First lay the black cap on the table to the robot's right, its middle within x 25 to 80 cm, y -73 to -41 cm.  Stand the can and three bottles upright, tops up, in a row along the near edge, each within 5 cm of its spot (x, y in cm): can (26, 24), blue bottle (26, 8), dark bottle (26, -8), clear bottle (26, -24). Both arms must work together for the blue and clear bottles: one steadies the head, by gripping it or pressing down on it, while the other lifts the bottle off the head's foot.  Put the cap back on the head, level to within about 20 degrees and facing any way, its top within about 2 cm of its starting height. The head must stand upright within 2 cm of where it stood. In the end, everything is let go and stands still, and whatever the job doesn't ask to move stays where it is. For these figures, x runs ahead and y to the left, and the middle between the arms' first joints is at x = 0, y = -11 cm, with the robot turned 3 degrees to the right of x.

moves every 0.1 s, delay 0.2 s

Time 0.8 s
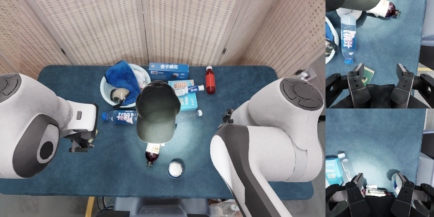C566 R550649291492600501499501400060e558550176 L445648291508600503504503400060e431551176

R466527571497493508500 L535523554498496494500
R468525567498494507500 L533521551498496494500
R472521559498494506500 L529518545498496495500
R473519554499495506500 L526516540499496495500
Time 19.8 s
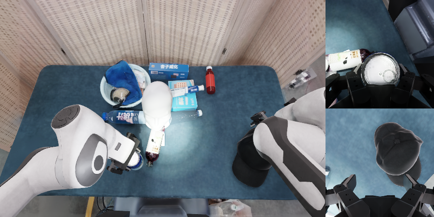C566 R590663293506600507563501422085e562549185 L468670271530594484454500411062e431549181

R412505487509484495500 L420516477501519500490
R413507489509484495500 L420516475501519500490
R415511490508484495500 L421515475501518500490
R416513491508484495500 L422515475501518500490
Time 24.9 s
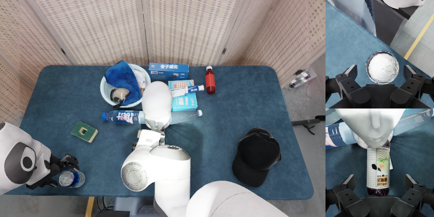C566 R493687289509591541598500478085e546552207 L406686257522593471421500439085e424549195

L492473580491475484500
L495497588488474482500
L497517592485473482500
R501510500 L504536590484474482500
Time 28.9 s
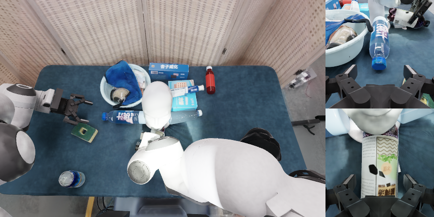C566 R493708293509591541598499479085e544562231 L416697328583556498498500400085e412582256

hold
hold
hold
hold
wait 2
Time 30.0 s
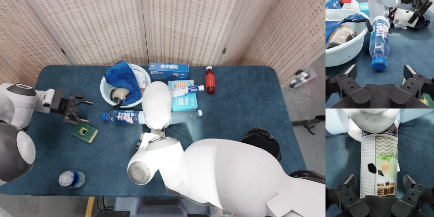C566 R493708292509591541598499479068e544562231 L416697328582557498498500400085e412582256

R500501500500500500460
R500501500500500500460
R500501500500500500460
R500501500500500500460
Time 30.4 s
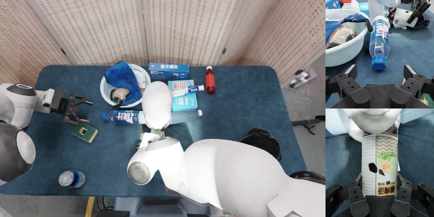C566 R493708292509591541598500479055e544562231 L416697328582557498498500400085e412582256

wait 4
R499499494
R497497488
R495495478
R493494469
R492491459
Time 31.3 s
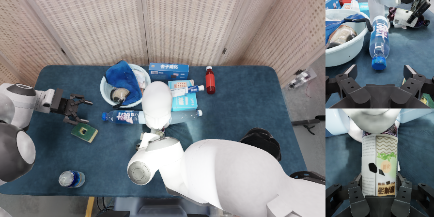C566 R493708291509591541598500479054e544561230 L416697328582557498498500400085e412582256

R491488454
R500500500500500500490
R500500500
R502500508
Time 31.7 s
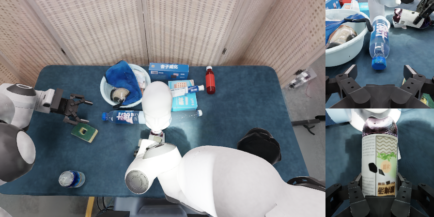C566 R490708284508591540598500480054e543560229 L416697328582557498498500400085e412582256

R501500507
R499500506
R499500506
R499496504
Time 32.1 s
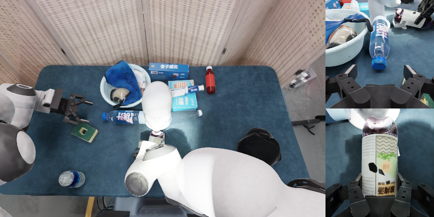C566 R491708284509591540598500479054e543560228 L416697328582557498497500400085e412582256

R498492501
R497487496
R496482490
R494477484499500501490
R494473478499500501490
R496471479496501505490
R499472482493503507490
R502472486490504511490
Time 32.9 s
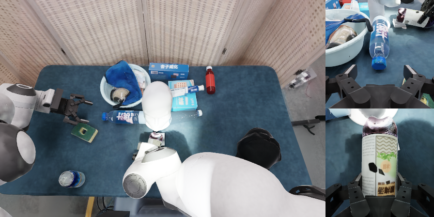C566 R489706279507593537597502476054e544558224 L416697328582557498497500400085e412582256

R506472489488505513490
R508472491486507515490
R510472492486508516490
R510473491485509518490e493485444
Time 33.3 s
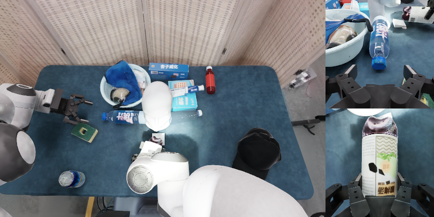C566 R489701275498598522594509468054e545555217 L416697328582557498497500400085e412582256

R510472491482511521490e490487444
R511471490479514525490e491488446
R512469488475516529490e495490450
R510467484470518533490e499491456
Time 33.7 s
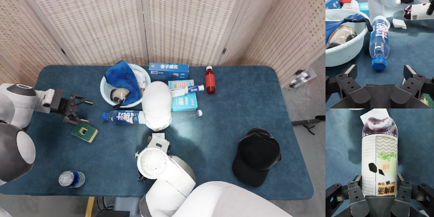C566 R490698274490599510590513459054e546552211 L416697328582557498497500400085e412582256

R505464481467519538490e503492464
R495461481466520542490e507494475
R486458485468521545490e510496487
R480458492471520544490
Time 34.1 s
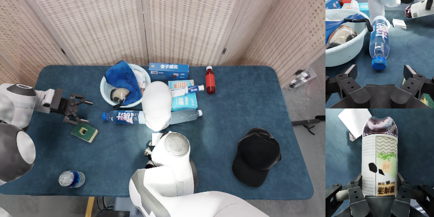C566 R497696268475596489580513441054e546551205 L416697328582557498497500400085e412582256

R481463499476518537490
R482473500479516531490
R479480497479515528490
R476486496479514528490
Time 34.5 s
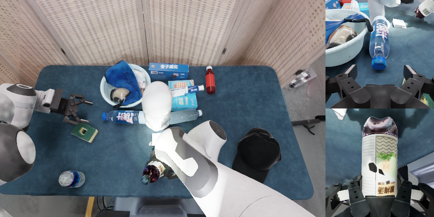C566 R495686263439574472558518421054e549551206 L416697328582557498497500400085e412582256

R476489496479514527490
R477492499481513526490
R479493501483513525490
R481496504486512523490
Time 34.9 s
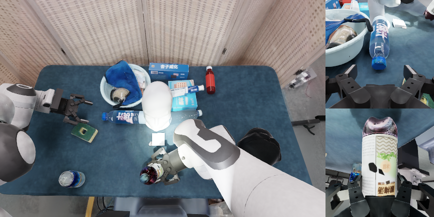C566 R490684258422552467544508410054e553552213 L416697328582557498497500400085e412582256

R483497506487511522490
R486501509490510519490
R488504511493509517490
R489507513497507513490
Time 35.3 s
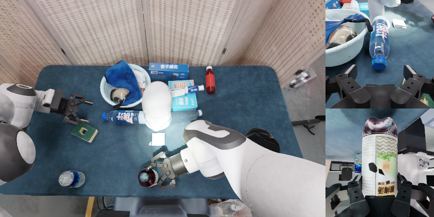C566 R487685255412535467535499406054e557556223 L416697328582557498497500400085e412582256

R490508514500505511490
R491506514501504509490e514517526
R491505514502504508490
R492505513503504507490
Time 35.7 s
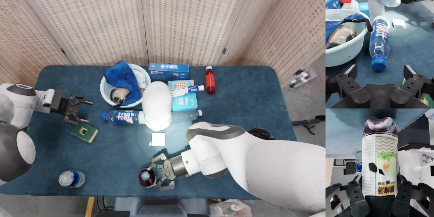C566 R487690255409528468532496405054e560561231 L416697328582557498497500400085e412582256

R492505511503503506490
R492502510503503505490
R492501509503502505490
R492500509504502505490
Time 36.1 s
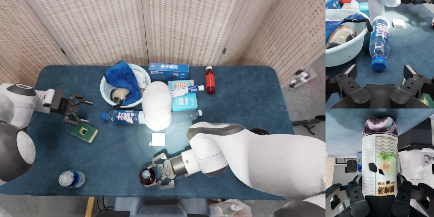C566 R487691256409526469531495405054e562563235 L416697328582557498497500400085e412582256

R492500509504502504490
R492500509504502504490
R492500509503502504490
R493500509503503504490
R495501507502503503490
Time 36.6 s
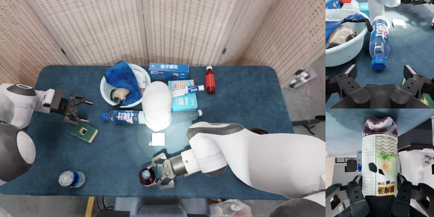C566 R486691257408526469531497405054e562564236 L416697328582557498497500400085e412582256

R497502505501502502490
R499502502
hold
hold
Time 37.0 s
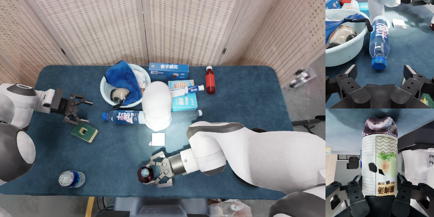C566 R485692258407523472529499404054e563565237 L416697328582557498497500400085e412582256

hold
hold
R501500500500500499531 L500500501500500500477
R501500500500500499531 L500500501500500500477
R501500500500500499531 L500500501500500500479
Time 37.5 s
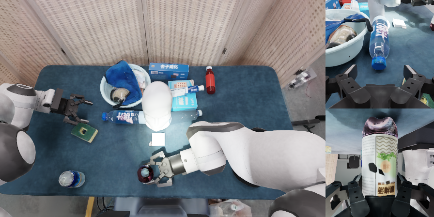C566 R484692258407523472529500404054e563565238 L416697328582557498497500400083e412582256

R501500499500500499523 L500500501500500500495
R501500497500499499511
R501500496
R501500496
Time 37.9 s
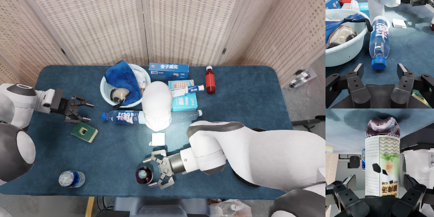C566 R484691259407523473528500404085e563565238 L416697328582557498497500400062e412582256

R501500496
R501500496
R501500496
R501500496
R501500497
R512497501
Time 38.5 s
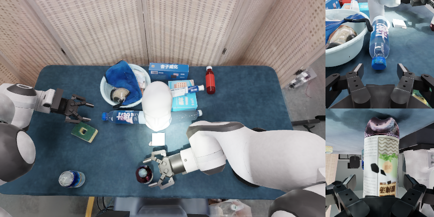C566 R484692259407523472528500404085e563565237 L416697328582557498497500400062e412582256

R522494505
R538486512
R551478520
R555459533500503493500
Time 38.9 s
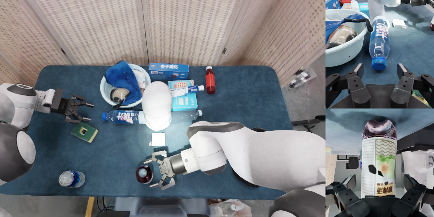C566 R488692259408525471530501405085e564564236 L416697328582557498497500400062e412582256

R554445543500505486500
R547430548501506479500
R540420548503505475500
R536416546503505473500
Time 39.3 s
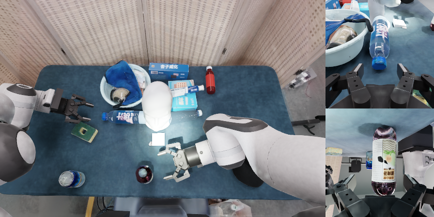C566 R503683270409533475526499403085e564558225 L416697328582557498497500400062e412582256

R535417544503506473500
R535421544503507473500
R535425545502507474500
R521435553502507473500
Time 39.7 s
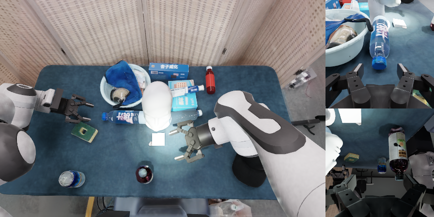C566 R513659286421559483520499402085e555550203 L416697328582557498497500400062e412582256

R508444562502508472500
R483463568501508473500 L506507500
R462479571501507474500 L511514500
R451492569501506477500 L519523500
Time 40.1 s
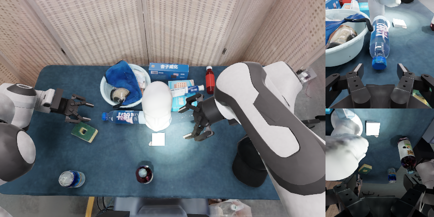C566 R517640302441581492512499401085e551549195 L416697328582557498497500400062e412583256

R448500568500506480500 L525530501
R455505565499506485500 L529530501
R462507562499506489500 L531528501
R473513552498505492500 L528522500
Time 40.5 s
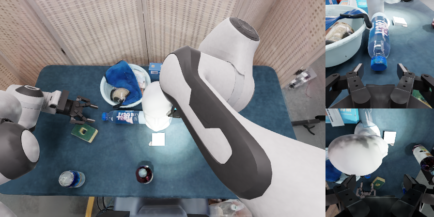C566 R502637318465594498508501400085e551551205 L421704328582556496496499400062e413585258

R481518543498505493500 L525517499
R490521530498504495500 L520512498
R496521520498504497500 L516508498
R501515513498504499500 L510505498
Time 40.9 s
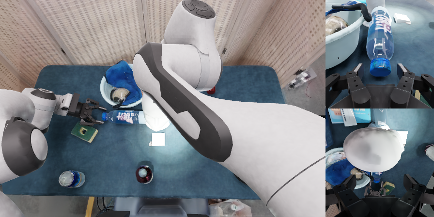C566 R494640329473596499506501400085e553554218 L429710329583556495495498400062e415588260

R504509510499504499500 L507503498
R505504509499503499500 L504502498
R505502508499503499500 L504501498
R505503508499503499500 L504501498
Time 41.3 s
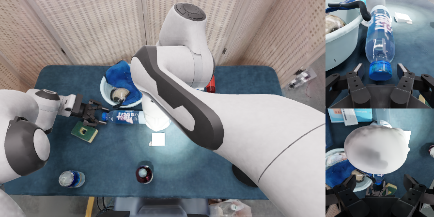C566 R492643330473596499505500400085e553556222 L430711329583556495495499400062e415588260

R505503508499503499500 L504501498
R505503507499503499500 L504501498
R503503506 L502499497
R501502504 L501497498
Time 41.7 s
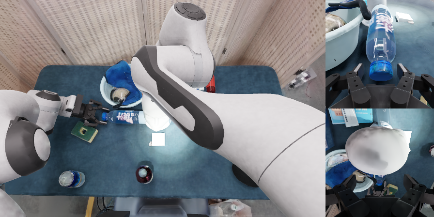C566 R493643331474597500503500400085e553556223 L431712329583556497497500400062e416588260

R500501501 L499495499
L499495500
R500499498 L499496500
R500499497
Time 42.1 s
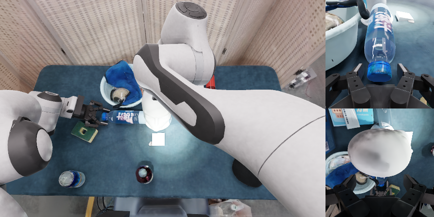C566 R494644333474596499502500400085e554557224 L431712328582557498497500400062e417587260

R500499497
R501499497
R501499498
R502499499
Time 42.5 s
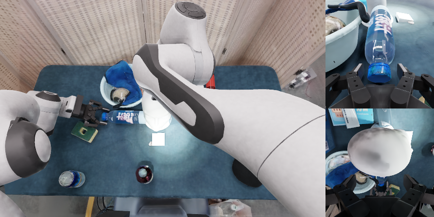C566 R493644332474596499502500400085e554557224 L431711328582557498498500400062e417586260

R502499499
R501499499
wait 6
R501501498500500500460 L500501501499501500460
R502504497500500500460 L500501501499501500460
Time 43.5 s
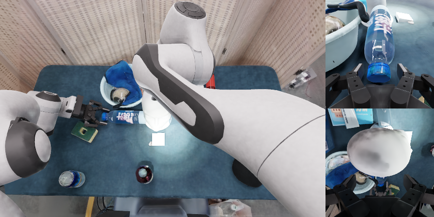C566 R494644332474597499502499400085e554557224 L431711328582557498498500400062e417586260

R502507496500500500460 L500501501499501500460
R502510495500500500460 L500501501499501500460
R502513494500500500460 L500502501499501500463
R502515494500500500460 L500502500499501500463
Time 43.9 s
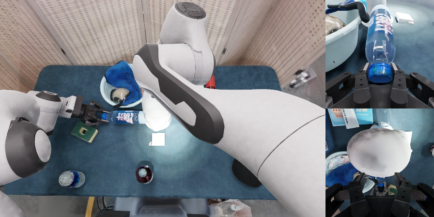C566 R494645332474597498502499400043e554557224 L431711328582557498498500400037e417586260

R502516494501500500472 L500502500499501500463
R501516495502500501487
R500516495
R500515494
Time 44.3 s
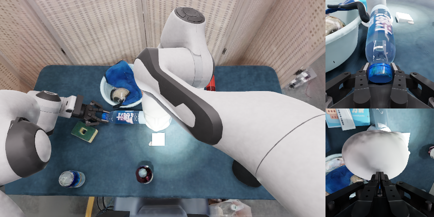C566 R494648330475597497502497400001e554557224 L431711328582557498497500400037e417587260

R500515493
R500519491
R500519491 L496497495500498503490
R500519491 L492492490500496504490
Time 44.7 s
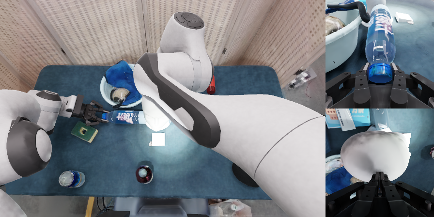C566 R494649330475597499502499400001e553556223 L431711328582557497496500400037e417587260

R500519492 L486484483500493507490
R500519492 L480477475500490510490
R500519492 L475466464500486514490
R500519492 L474456455500483516490
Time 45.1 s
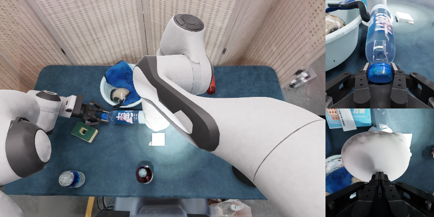C566 R494649330475597500502500400001e553556223 L430711328581559499500499400037e418583258

R500519492 L480442444499480518490
R500519492 L488432437498478519490
R500519492 L499424432497476521490
R500519492 L510420429496475522490
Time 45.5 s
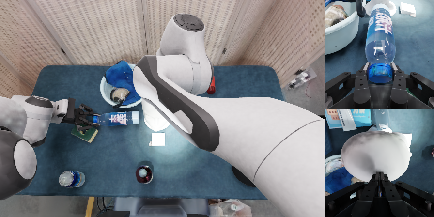C566 R494649330475597500502500400001e553556223 L420703319567574510517498401037e421569244

R500519492 L521422432495475522490
R500519492 L531425436495476522490
R500519492 L537433444494478521490
R500519492 L538441451493478522490
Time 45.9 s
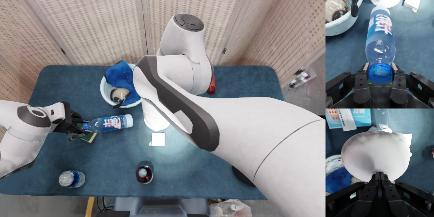C566 R494649330475597500502500400001e553556223 L420686304540591514540497408037e427553216

R500519492 L536450457490478523490e524497407
R500519492 L531456462488477525490e529502427
R500506492 L526462457484478526490
R500493492 L522466452482479526490
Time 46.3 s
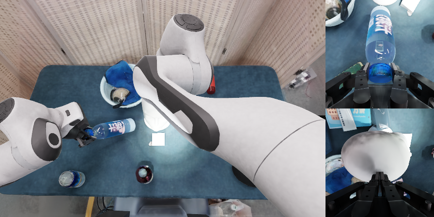C566 R494649330475597500502500400001e553556222 L433673294516598507557497418037e432549192

R518484490499497506499 L518469449480481524490
R537475488499496510499 L514471450481482523490
R564482488501493516499 L510474453482484521490
R586494486502492519499 L508476456483485520490
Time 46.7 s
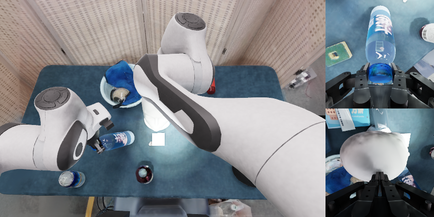C566 R497646329472596498503499400001e554555220 L443666280490598484573496431037e438549184

R596510485503491521499 L505481458486488516490
R596521484503491523499 L502485459489490512490
R573544491503490525499 L498492462494494507490
R551562499503490527499 L495495463497496504490
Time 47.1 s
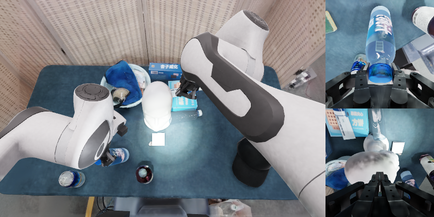C566 R525645326455589496511500401001e559553216 L447661267476591466581499441037e441550183

R522577509503490526499 L494496467500497502490
R502585517503490525499 L495496467
R493581522503492522499 L496495473
R491573527504494520499 L498494478
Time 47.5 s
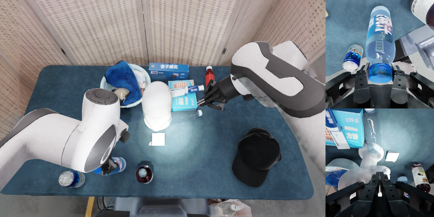C566 R540663323438578491520504402001e567558223 L447662261473588461582500443037e442550181

R494558528504496518499 L499493482
R497547527505497516499 L499494484
R499534524505499513499 L500494485
R499525520505500511499 L499494488
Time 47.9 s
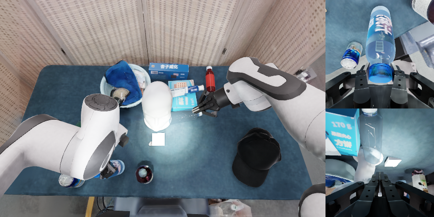C566 R538683326428568485526507404001e576568238 L447662259473588462582501443037e442550178

R498514516504500509499 L498494492
R498506513504501507499 L499493497
R498501511504501506499 L499494501
R498500509504501506499 L500496502
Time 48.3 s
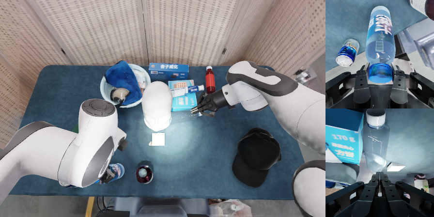C566 R538689329425564485527509404001e580574243 L446661255474589462583501445037e442551174

R498500507504501506499 L500499503
R497501506503501506499 L500501502
R498502505502501505499 L500502502
R499502504502501504499 L500502502
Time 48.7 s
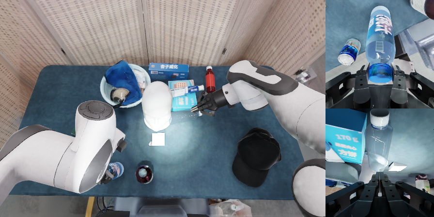C566 R538689330424563486526511404001e581575244 L446660255474589464583502445037e443552171

R499501503 L501502502
R499500502 L501502502
R499499501 L501502502
R498499501 L501502502
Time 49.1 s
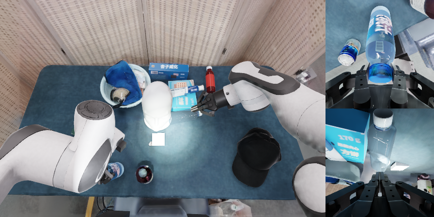C566 R538690331421560488525513404001e582576245 L446660255474590464583502444037e442552171

L501502502
L501501502
L501500503
L501499503
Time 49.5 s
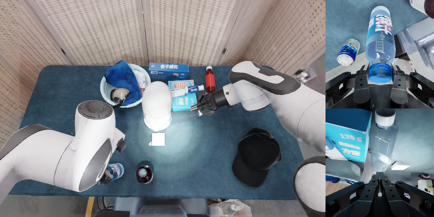C566 R537689331421560488525514404001e582577245 L446661255474589462583501444037e442552172

L501498504
L501498503
hold
hold
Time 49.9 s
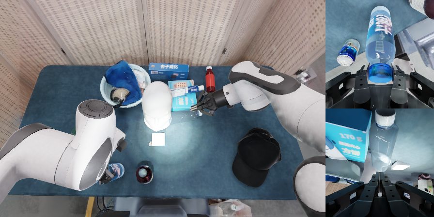C566 R537689331421560488525514404001e582577245 L446660255474589463583501444037e442552172

hold
hold
R501500499499500499540 L499501499496500502490
R501500499499500499540 L499502499493500504490
